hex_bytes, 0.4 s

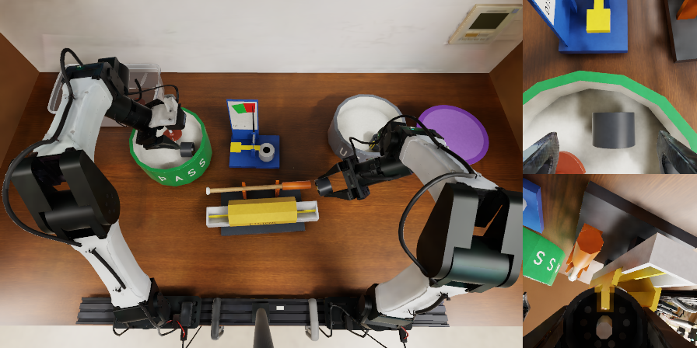R 161 662 248, -77 63 -5, 33 33 -89, 44. L -220 628 375, 57 82 5, -1 7 -100, 62. Camera 785, 0 92 39, 100 0 0

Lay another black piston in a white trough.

7409158EC89D723AC3A39800800800800800800545
